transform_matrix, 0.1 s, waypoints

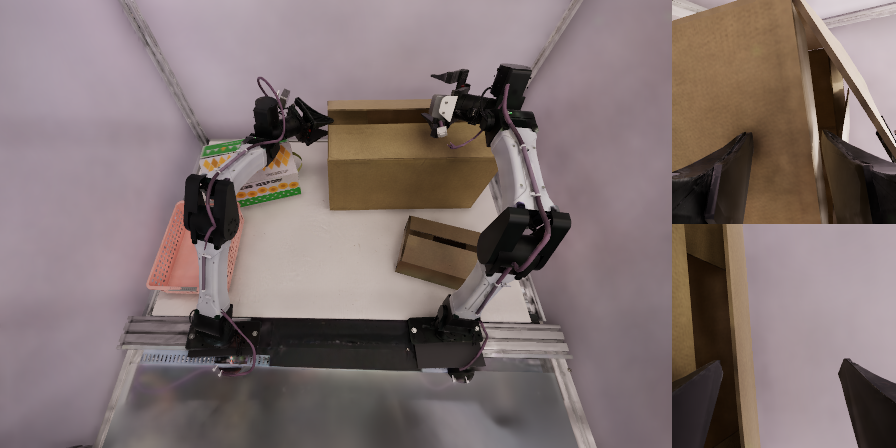R 509 -256 379, 60 77 -19, 39 -8 92, 86. L 572 19 245, 64 -75 -17, -13 -32 94, 50. Camera -128 -5 838, 50 -1 -87, -2 -100 -1
right matrix: -0.694 0.393 0.603 0.509 0.627 -0.081 0.775 -0.256 0.353 0.916 -0.190 0.379; gripper: 0.086
left matrix: 0.759 -0.128 0.638 0.572 0.578 -0.317 -0.752 0.019 0.299 0.940 -0.167 0.245; gripper: 0.050

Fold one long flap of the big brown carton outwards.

right matrix: -0.696 0.389 0.604 0.526 0.630 -0.075 0.773 -0.258 0.346 0.918 -0.193 0.357
left matrix: 0.768 -0.070 0.637 0.568 0.579 -0.349 -0.737 0.020 0.274 0.934 -0.228 0.208
